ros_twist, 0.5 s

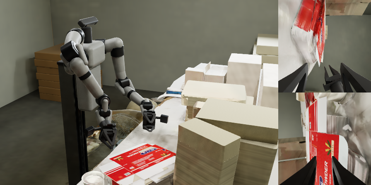R 357 -479 112, 59 -71 -38, -36 18 -91, 22. L 448 -189 91, 41 -91 -3, 5 -1 100, 49. Camera 926 -1647 841, -33 88 -34, 94 35 0

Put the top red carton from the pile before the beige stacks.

right_twist: {linear: {x: -0.001, y: 0.046, z: -0.005}, angular: {x: -0.02, y: -0.02, z: -0.07}}
right_gripper: {position: 0.024}
left_twist: {linear: {x: 0.000, y: 0.000, z: 0.000}, angular: {x: 0.00, y: 0.00, z: 0.00}}
left_gripper: {position: 0.049}
